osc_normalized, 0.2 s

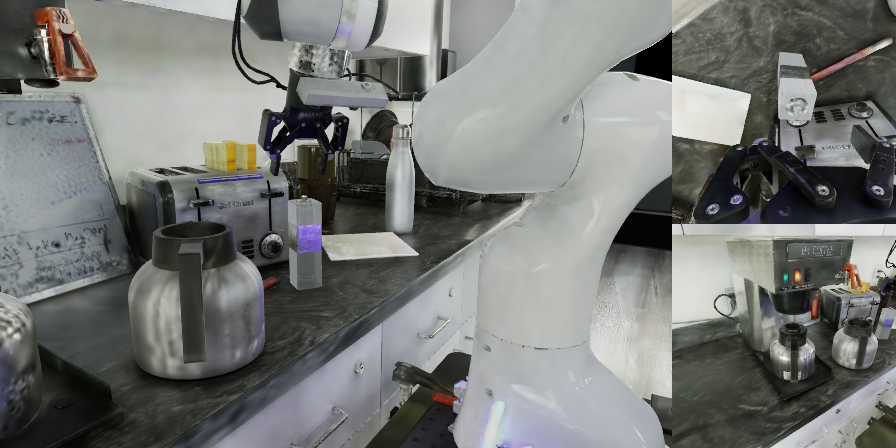R 419 -157 201, 30 -11 -95, 46 89 5, 80. Camera -99 511 313, 54 -81 -23, -83 -55 0

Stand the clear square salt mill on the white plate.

[-0.031, 0.011, -0.013, 0.010, 0.030, -0.005, -0.81]
